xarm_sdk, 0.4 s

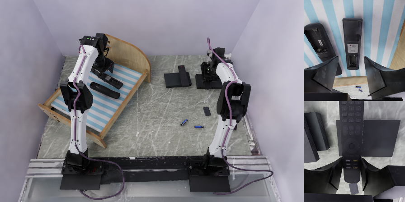R 495 -350 80, 49 -1 -87, -2 -100 0, 39. L 466 227 147, 17 13 -98, 84 -54 7, 60. Camera -168 -15 958, 50 -1 -86, 1 -100 2
right.set_servo_cartesian([494.6, -349.7, 79.9, 180.0, -29.4, -1.0])
right.set_gripper_position(383)
left.set_servo_cartesian([465.7, 227.3, 146.6, 175.7, -11.6, 58.1])
left.set_gripper_position(594)

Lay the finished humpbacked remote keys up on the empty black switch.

right.set_servo_cartesian([494.0, -352.4, 58.9, 179.9, -29.5, -0.1])
right.set_gripper_position(0)
left.set_servo_cartesian([472.4, 220.9, 114.1, 179.4, -10.3, 56.7])
left.set_gripper_position(592)
